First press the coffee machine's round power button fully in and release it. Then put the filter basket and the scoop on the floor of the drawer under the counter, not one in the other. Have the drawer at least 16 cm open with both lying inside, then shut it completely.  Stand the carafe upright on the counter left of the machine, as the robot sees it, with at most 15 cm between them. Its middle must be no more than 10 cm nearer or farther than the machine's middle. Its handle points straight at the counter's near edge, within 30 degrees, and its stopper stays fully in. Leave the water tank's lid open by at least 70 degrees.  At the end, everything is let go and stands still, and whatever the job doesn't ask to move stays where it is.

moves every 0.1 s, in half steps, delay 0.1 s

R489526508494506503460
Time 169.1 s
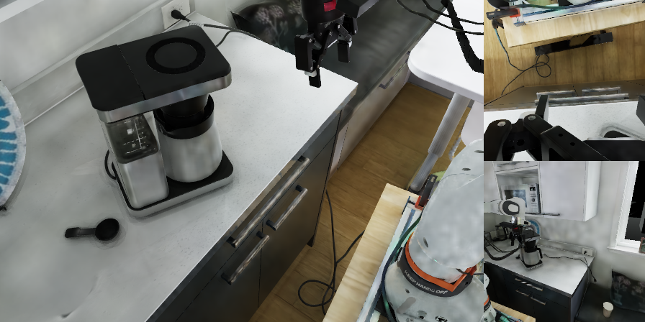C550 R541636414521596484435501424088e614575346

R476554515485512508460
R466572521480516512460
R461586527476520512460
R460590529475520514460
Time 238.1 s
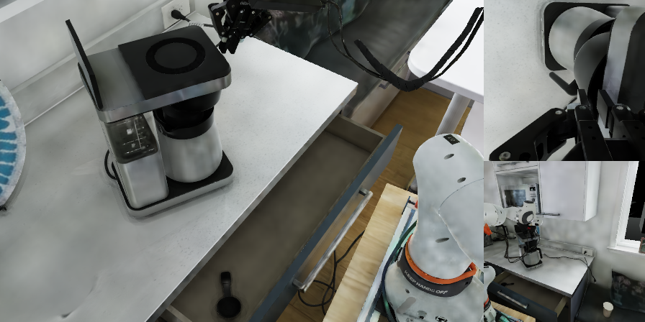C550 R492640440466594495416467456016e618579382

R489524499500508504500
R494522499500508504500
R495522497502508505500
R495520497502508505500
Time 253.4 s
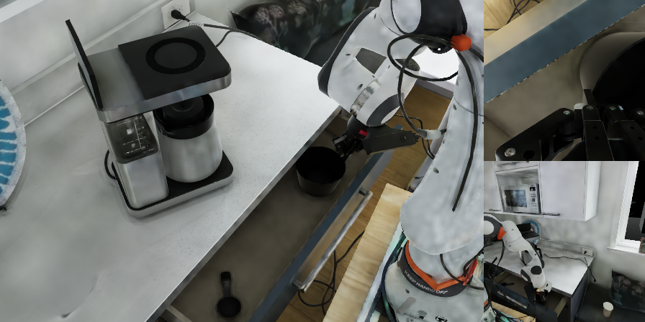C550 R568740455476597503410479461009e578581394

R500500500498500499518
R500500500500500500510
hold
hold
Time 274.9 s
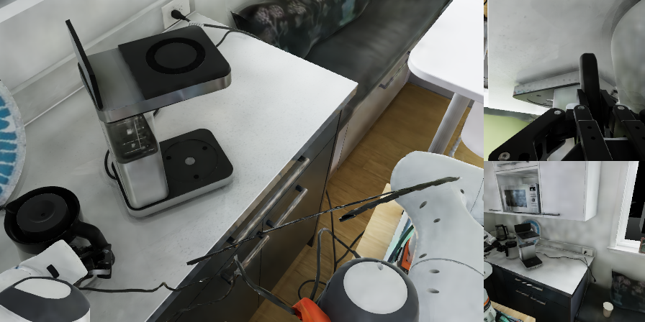C550 R435694359523565573403508524018e538644300

R512496529510516503490
R512502529510514503490
R512500529508514502490
R512500529508514502490
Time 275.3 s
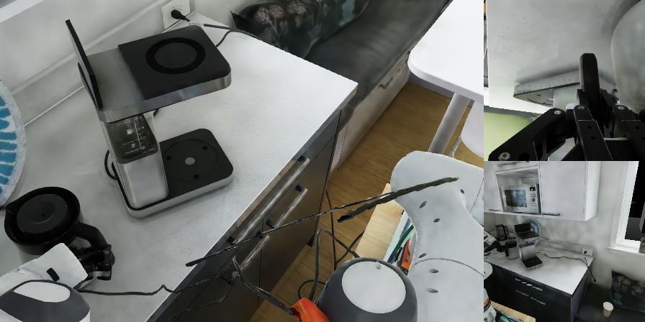C550 R435694359523564573403507524018e538644301

R512500529508514502490
R512500529508514502490
R512500529508514502490
R512500529508514502490
R513498527506514501490
R510498519504510500490
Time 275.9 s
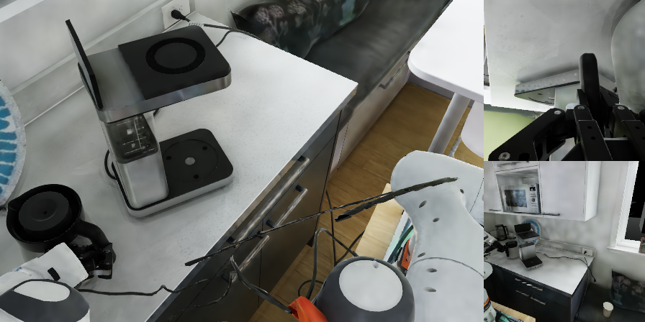C550 R435695361524563574404506527018e537644301

R509498509502508501490
R507498499
R507498495
R506496494
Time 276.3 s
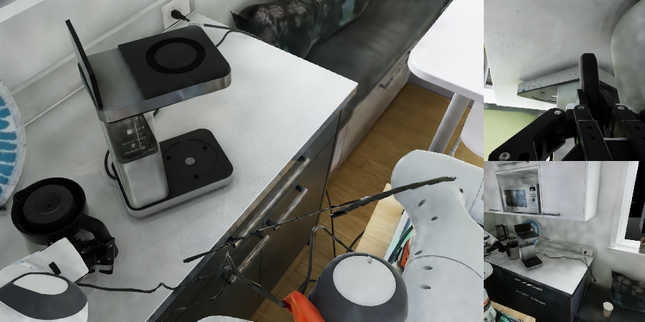C550 R436695364527562574405505530018e536644302

R506496494
R505496496
R503496495
R502496496
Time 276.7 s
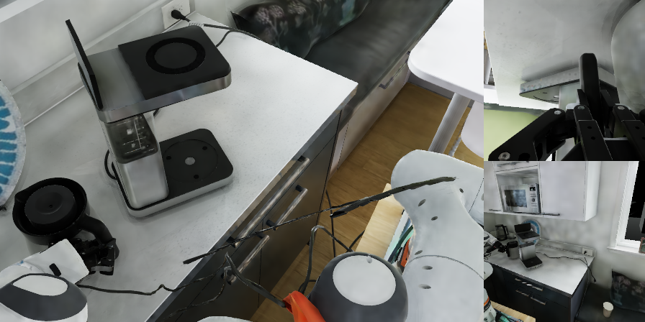C550 R436695363527562574405505531018e536644302

R501496498
hold
hold
R497496496500490500515
R497494496500482500515
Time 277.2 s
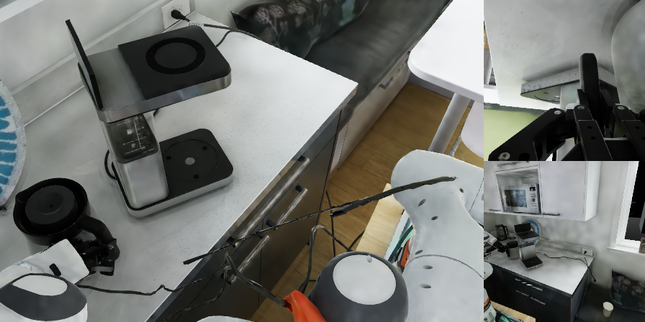C550 R436695363528562574405505531018e536644302

R497492494500474500515
R498492495501468498508
R500484491501470498500
R499476486502474496500
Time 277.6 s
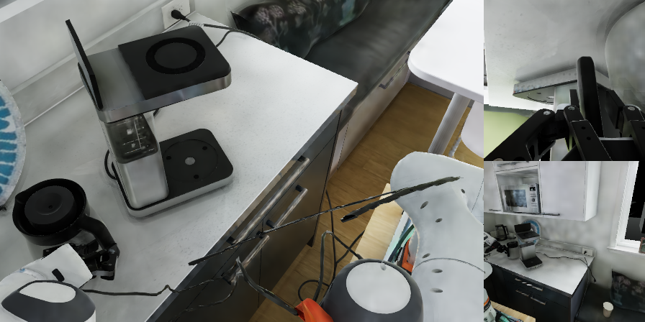C550 R436694360521562575403505523033e540643299

R502456471502480496500e538476475
R505440457500484496500e530470482
R534424444499486493500
R564416434497488489500
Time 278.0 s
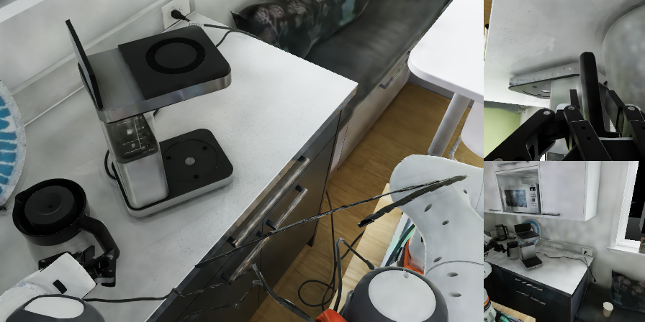C550 R436689354515561578401505516033e545640295

R561436453498492487500
R544464476498494490500
R524488501499494493500
R510498519501496494500
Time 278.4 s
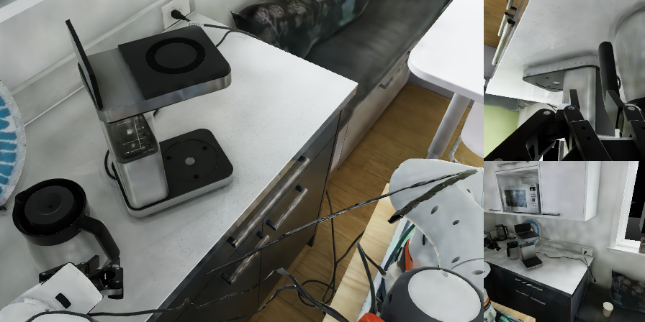C550 R443680344515562577401507514033e552634292

R506500523501496494500
R501500519501494494500
R498498512502494496500
R495496509
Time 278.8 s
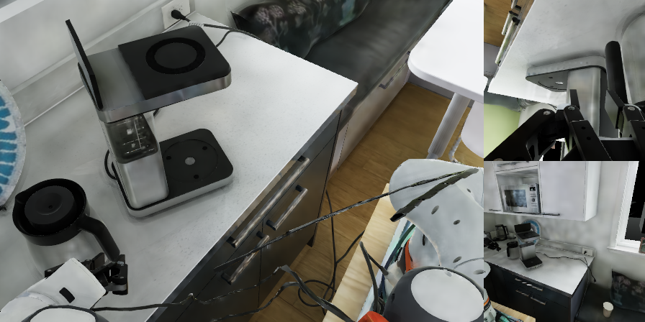C550 R445680346517562576401510514033e553634292

R494496503
R496498500
hold
hold
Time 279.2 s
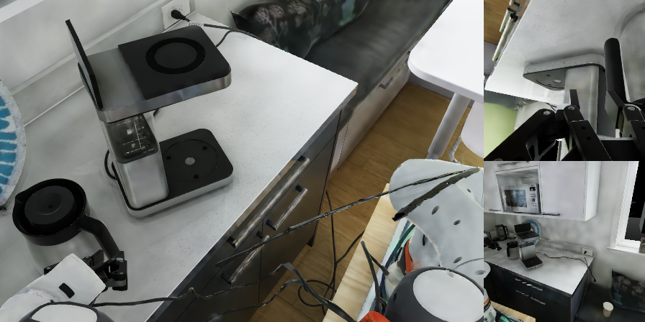C550 R444679347516562577401510512033e553634291

hold
hold
hold
hold
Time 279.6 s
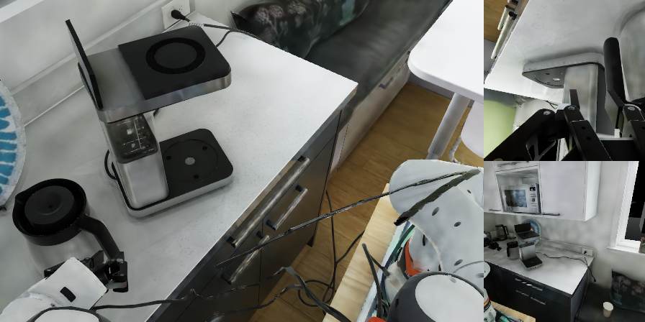C550 R444679347515561578401510511033e553635291

hold
hold
hold
R498504499
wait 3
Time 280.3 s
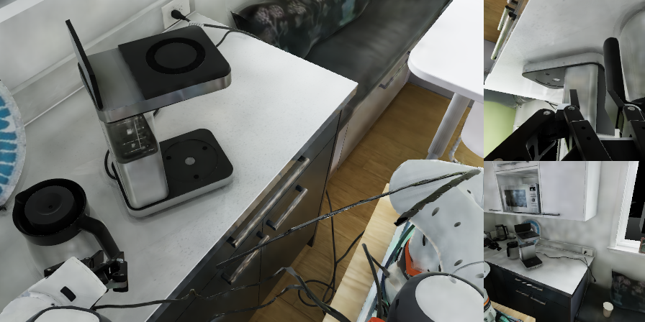C550 R444679347515561578401510511033e553635291

hold
hold
hold
hold
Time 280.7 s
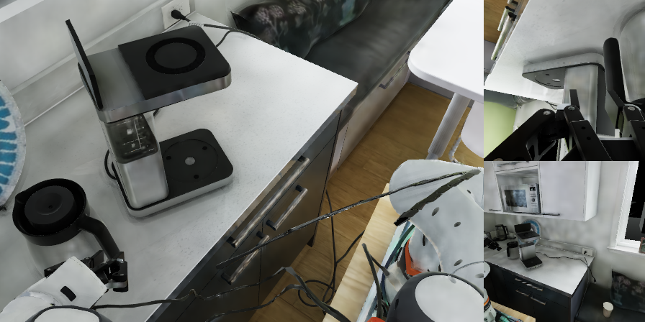C550 R444679347515561577401510512033e553635291

hold
hold
hold
hold
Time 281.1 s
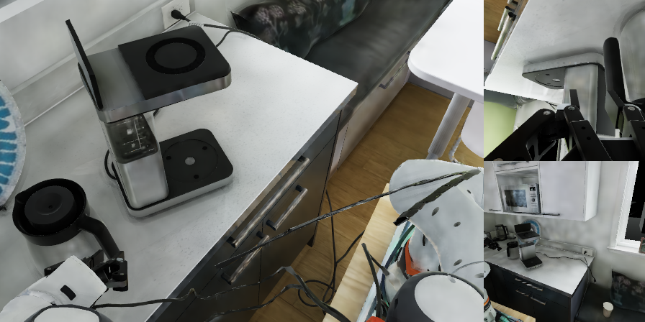C550 R444679347515561577401510512033e553635291

done
